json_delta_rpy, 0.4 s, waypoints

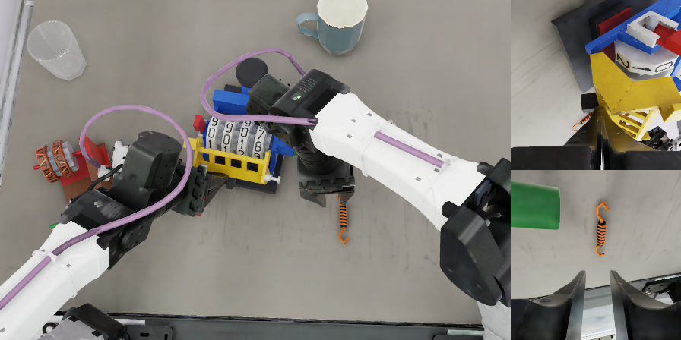R 234 -49 85, 0 -21 -98, 4 -98 21, 27. L 260 132 96, 54 -27 -80, 76 -26 60, 0. Camera 14 6 891, 31 8 -95, 3 -100 -7

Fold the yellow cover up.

{"right": {"position": {"x": -1.3, "y": -4.8, "z": 1.3}, "rotation": {"roll": -0.3, "pitch": 0.5, "yaw": -0.2}}, "left": {"position": {"x": 25.9, "y": -7.3, "z": 10.2}, "rotation": {"roll": -1.3, "pitch": -3.2, "yaw": 0.1}}}
